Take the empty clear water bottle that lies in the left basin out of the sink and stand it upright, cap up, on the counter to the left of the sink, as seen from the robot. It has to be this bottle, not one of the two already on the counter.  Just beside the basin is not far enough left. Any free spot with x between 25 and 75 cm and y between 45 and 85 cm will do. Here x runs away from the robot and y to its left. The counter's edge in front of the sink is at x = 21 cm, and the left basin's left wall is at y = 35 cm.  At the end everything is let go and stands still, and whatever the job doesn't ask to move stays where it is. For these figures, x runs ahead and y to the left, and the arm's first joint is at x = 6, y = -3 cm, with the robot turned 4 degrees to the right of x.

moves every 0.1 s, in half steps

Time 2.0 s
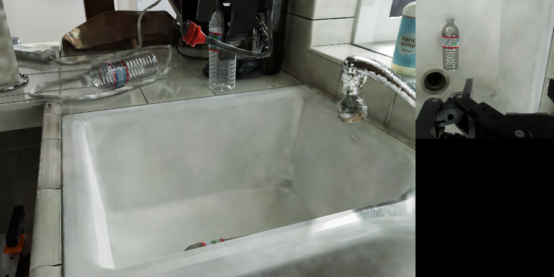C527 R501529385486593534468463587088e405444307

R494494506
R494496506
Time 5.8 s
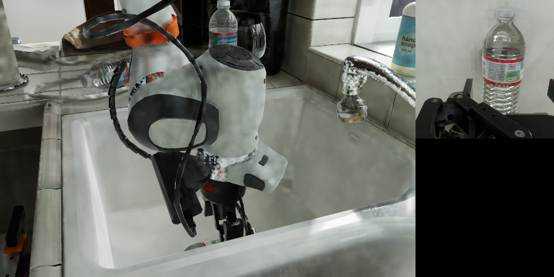C527 R503615383495598517471483594088e457456335

R497496499
R497496499
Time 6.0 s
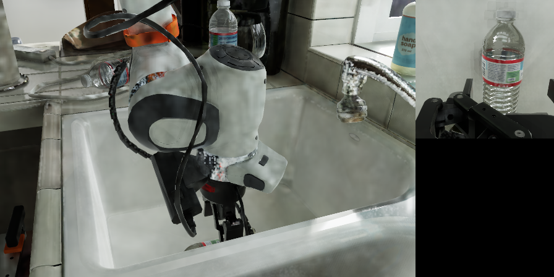C527 R503615383495598517471483594088e457456335

R499496498
R499496498
R499496498
R499496498
R499496498
R499496498
R499496498
R499496498
hold
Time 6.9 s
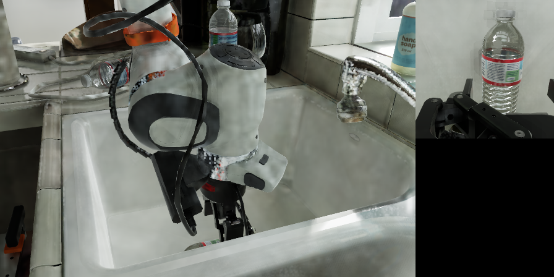C527 R503615383495598517471482594088e457456335

hold
hold
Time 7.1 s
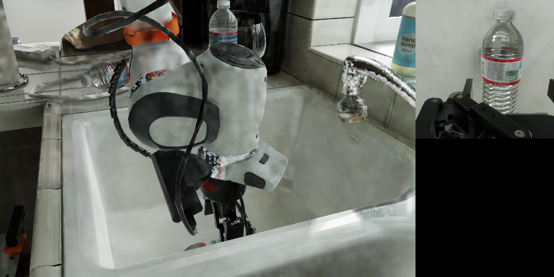C527 R503615383495598517470482594088e456456335

R496500498
R496502498
R497512499
R497522502
